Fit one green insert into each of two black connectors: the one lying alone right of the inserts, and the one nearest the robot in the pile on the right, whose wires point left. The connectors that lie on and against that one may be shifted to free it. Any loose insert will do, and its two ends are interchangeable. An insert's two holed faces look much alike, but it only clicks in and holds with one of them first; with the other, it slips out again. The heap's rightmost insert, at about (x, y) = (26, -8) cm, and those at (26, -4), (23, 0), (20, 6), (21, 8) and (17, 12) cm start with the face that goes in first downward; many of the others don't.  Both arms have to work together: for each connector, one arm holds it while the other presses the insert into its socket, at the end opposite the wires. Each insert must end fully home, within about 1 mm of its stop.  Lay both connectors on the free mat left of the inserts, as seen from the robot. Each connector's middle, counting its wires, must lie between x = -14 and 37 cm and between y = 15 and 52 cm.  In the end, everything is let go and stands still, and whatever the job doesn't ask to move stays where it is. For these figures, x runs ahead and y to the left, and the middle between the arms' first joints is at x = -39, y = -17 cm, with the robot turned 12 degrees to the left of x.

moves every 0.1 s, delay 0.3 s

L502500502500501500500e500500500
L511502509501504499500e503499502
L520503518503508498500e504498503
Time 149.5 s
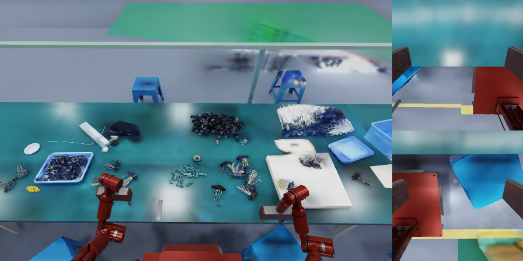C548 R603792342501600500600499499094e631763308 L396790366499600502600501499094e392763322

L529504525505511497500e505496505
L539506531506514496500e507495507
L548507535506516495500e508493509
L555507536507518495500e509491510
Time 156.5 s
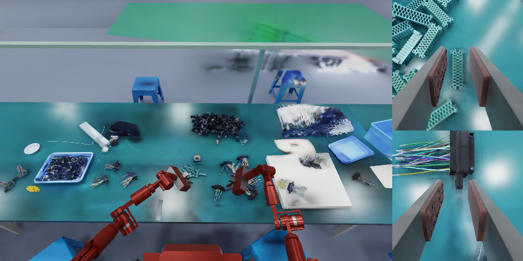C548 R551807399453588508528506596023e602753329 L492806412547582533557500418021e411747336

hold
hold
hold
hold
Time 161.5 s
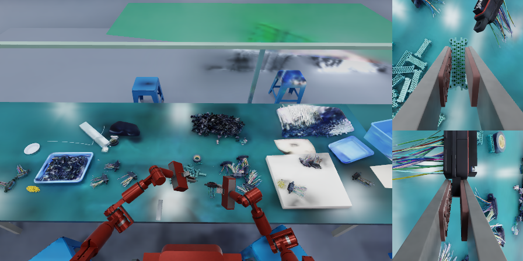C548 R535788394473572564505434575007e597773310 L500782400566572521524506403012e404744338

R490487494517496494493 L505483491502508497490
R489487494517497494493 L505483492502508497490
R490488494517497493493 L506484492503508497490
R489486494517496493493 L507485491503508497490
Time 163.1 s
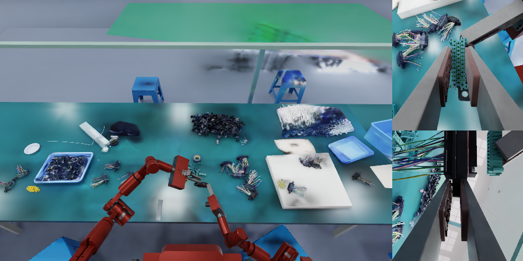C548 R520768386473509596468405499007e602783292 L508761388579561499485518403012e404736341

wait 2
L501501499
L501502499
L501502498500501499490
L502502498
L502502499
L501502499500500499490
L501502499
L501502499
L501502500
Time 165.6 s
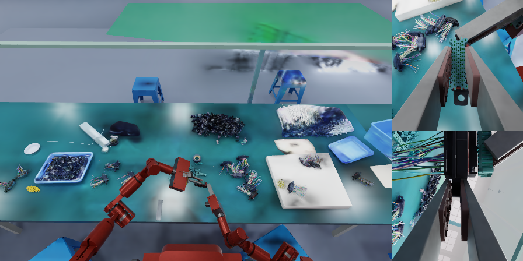C548 R520769386473509596468405499007e602783292 L509764387581559498484519403012e405739340

L500502498499501500490
L500502498
hold
L500502499496501501490
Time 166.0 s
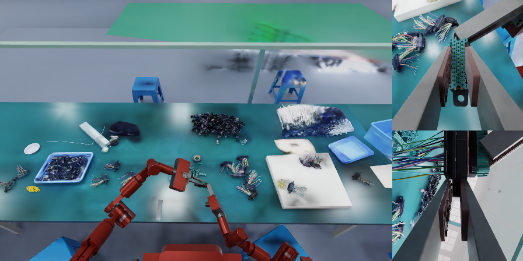C548 R520769386473509596468405500007e602783292 L510765387581559497483519403012e405739340

L500502499494502501490e505486506
L501500500495502501490e505486506
L501499501496501501490
L500500502497501501490
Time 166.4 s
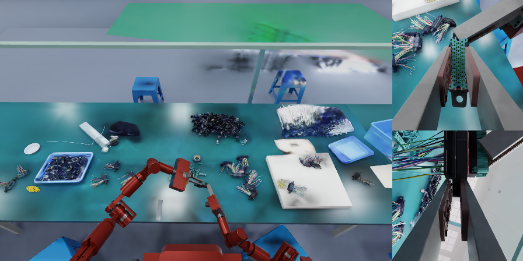C548 R520769386473509596468405500007e602783291 L510765387581558494482516403012e406738340

L501500502497501501490
L501500502497501501490
hold
L501501500
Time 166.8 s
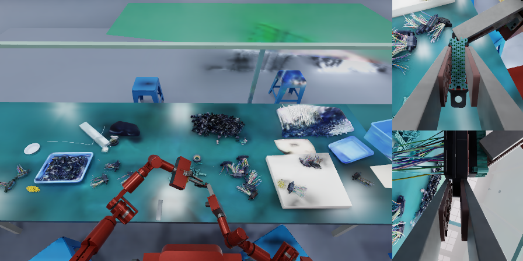C548 R520769386473509596468405500007e602783291 L510765387580559489480509403012e409733342

L501502500
L500502500
L500503500
hold
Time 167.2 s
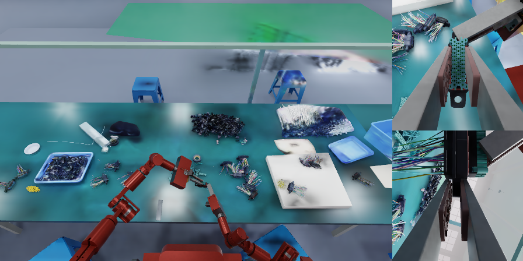C548 R520769386473509596468405500007e602783291 L510766387580559487479507403012e411731343

hold
hold
hold
hold
L500500500500500500514
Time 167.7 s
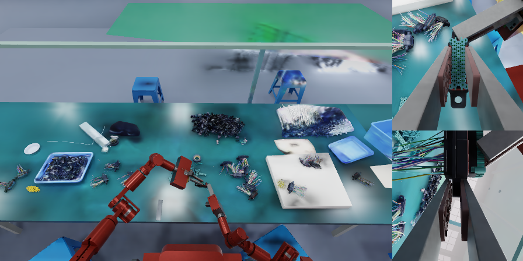C548 R520769386473509596468405500007e602783291 L510766387580559487479507403012e411731343

L500500500500500500507
hold
hold
hold
hold
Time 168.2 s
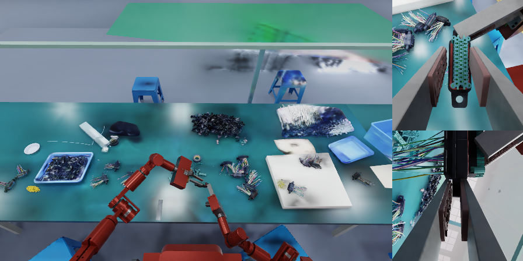C548 R520769386473509596468405500007e602783291 L510766387579559487479507403021e411731343

hold
L498491500
L497482500
L499486501500500500486
L500494500500500500486
L501501500
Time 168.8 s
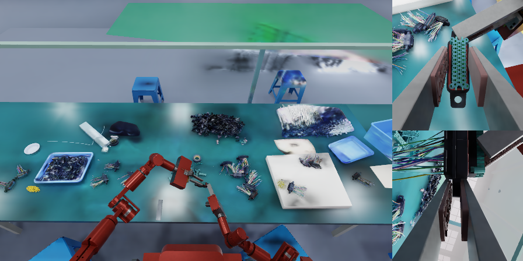C548 R520769386473509596468405500007e602783291 L510765387579560487478507403019e411731343

L501505500
L502506500
L503507500
L503507500
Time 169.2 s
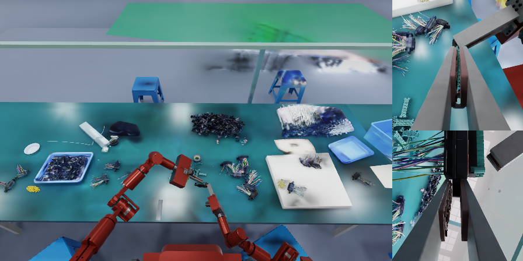C548 R520769386473509596468405500007e602783291 L510762387579560487478507403002e411729343

L503507500
L502507500
L501506500
L501503500
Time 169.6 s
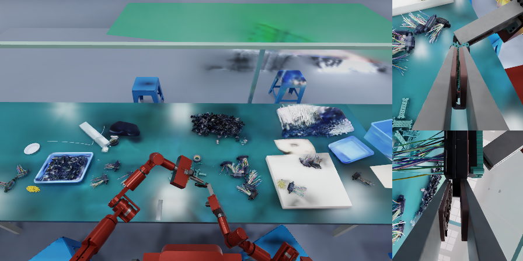C548 R520769386473509596468405500007e602783291 L511765387579559487479507403001e412730343

hold
L495487499500500500514
L490472499500500500514
L494481500500500500505e493488504
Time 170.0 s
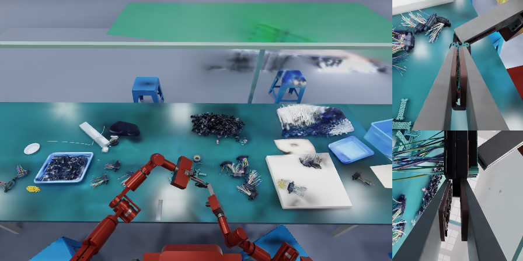C548 R521770386474509596467405500007e602783291 L512766388580559487479507403001e412730343

L498495501
hold
hold
hold
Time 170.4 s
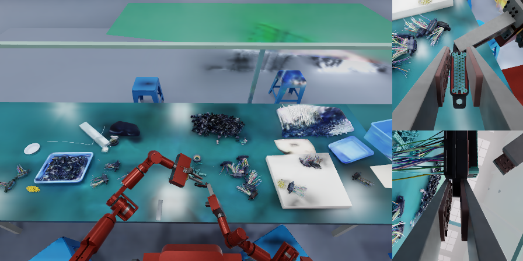C548 R520769386473509596468405500007e602783291 L510760387579559487478508403015e410728344

R502501500496502502493 L500502500504499500508
R505501500492503504493 L500504500508497501508
R506501500488503506493 L499506499511496501500
R507502500485504508493 L499507499514496501500
R508502499484505508493 L498507500515496501500
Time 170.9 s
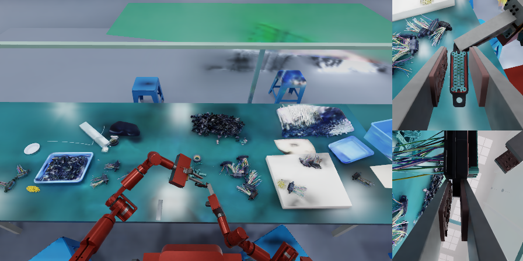C548 R521769386474512596470405504007e600783292 L510760387579560490480511403022e408730343

R508500500484505508493 L498507501516497501500
R507500500485505509493e478497504 L498507501516497501500
R506500499485505509493e477496504 L498507501516498500500e494527486
R507491499484504509493 L498500502516498500500e499526486
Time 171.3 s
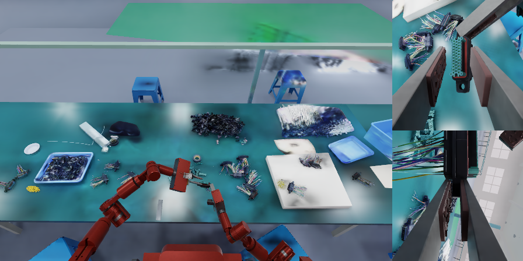C548 R524770386479530593482405526007e595782295 L509762387579561508485532406023e400738340

R507483499484504508493 L499494501516498500500
R506478500485505508493 L498488502517499500500
R505478498485505508493 L498488501516500500500
R504480499488504508493 L498490500513500500500e504518488
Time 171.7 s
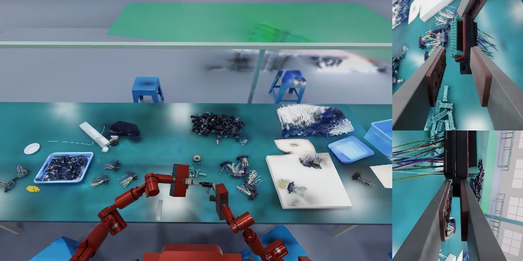C548 R528768385480549585496413549007e585778300 L508763388578557526488554417023e396748335

R503484499490503506493e494478527 L498493499510500500500e507520487
R502492499494501503493e502486519 L500497499505500499500
R501495501
hold
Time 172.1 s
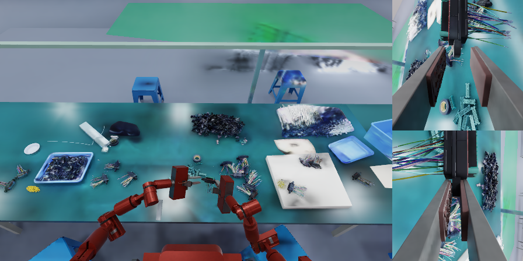C548 R530759385479562575510425565007e575770310 L507759388577550538489570430023e395753332

hold
hold
L502503504500501501500
L505506509500502501500
